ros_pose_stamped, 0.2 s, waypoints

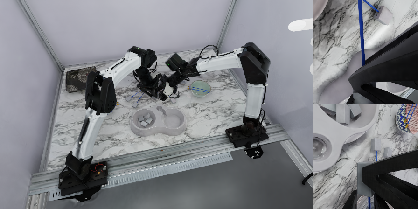R 299 -16 98, 10 68 -72, 49 60 63, 21. L 280 13 108, -26 -29 -92, -62 -68 39, 23. Camera -263 151 768, 58 -16 -80, -27 -96 0
right_pose: {position: {x: 0.2990, y: -0.0165, z: 0.0979}, orientation: {x: -0.256, y: -0.892, z: -0.368, w: 0.050}}
right_gripper: {position: 0.0210}
left_pose: {position: {x: 0.2797, y: 0.0130, z: 0.1083}, orientation: {x: 0.914, y: -0.351, z: -0.072, w: 0.188}}
left_gripper: {position: 0.0227}

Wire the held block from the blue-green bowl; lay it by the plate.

right_pose: {position: {x: 0.3092, y: -0.0216, z: 0.0979}, orientation: {x: -0.264, y: -0.890, z: -0.369, w: 0.037}}
right_gripper: {position: 0.0222}
left_pose: {position: {x: 0.2739, y: 0.0194, z: 0.1063}, orientation: {x: 0.916, y: -0.348, z: -0.089, w: 0.180}}
left_gripper: {position: 0.0098}
